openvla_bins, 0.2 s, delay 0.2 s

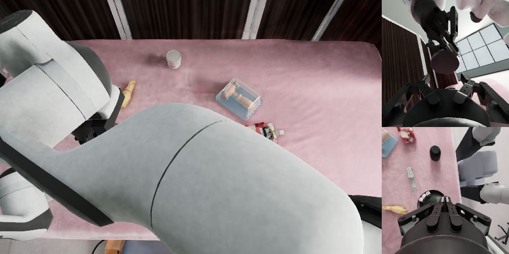R -187 52 623, 17 59 79, -16 81 -56, 4. L -193 39 698, 82 -48 -29, 48 87 -9, 85. Camera 862, -2 -39 -92

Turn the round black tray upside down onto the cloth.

128 128 128 128 128 128 0 135 124 121 128 128 128 254
